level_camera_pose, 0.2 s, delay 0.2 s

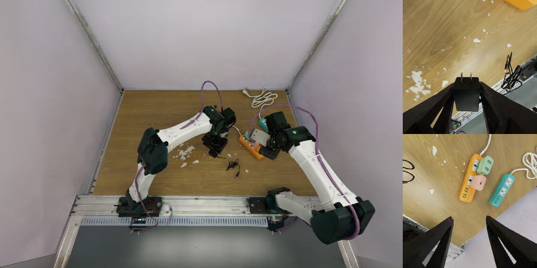R 297 681 338, 10 94 33, 48 -34 81, 54. L 68 731 347, 14 98 -11, 78 -17 -61, 37. Camera 849, 0 86 51, 100 0 0
R574670334510594533548466581054 L517683337514598489578483439037

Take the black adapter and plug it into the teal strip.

R561667330514579559523439576055 L508676337527596488592471474021
